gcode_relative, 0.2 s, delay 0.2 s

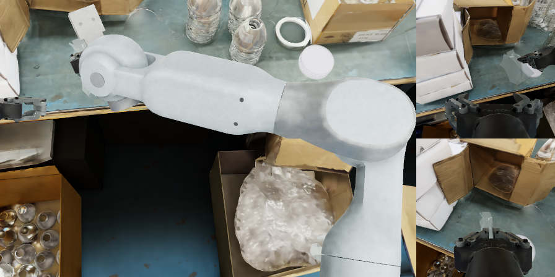R 634 145 116, 57 27 -78, 43 -90 1, 9. L 513 264 154, 58 -6 -81, -11 -99 0, 100. Camera 158 -8 866, 35 -11 -93, -4 -99 10

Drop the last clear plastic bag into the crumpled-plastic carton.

T1 G91 G1 X-29.0 Y-21.7 Z26.2 A0.1 B-0.2 C-2.6 S0.0
T2 G91 G1 X0.0 Y0.0 Z0.0 A0.0 B0.0 C0.0 S100.7
